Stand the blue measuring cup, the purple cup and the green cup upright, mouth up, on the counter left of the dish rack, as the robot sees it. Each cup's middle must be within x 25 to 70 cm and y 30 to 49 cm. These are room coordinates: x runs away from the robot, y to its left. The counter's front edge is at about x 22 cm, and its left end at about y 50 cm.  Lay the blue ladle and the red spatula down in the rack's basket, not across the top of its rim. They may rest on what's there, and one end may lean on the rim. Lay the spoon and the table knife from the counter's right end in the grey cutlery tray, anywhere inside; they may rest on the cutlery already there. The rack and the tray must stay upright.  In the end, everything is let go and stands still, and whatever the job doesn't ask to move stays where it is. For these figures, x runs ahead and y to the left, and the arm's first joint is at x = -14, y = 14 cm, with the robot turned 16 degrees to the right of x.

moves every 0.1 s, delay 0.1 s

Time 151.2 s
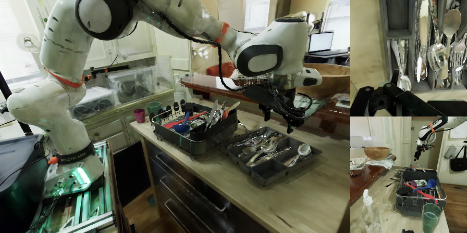C526 R583585384514598515460492591083e459484377

done
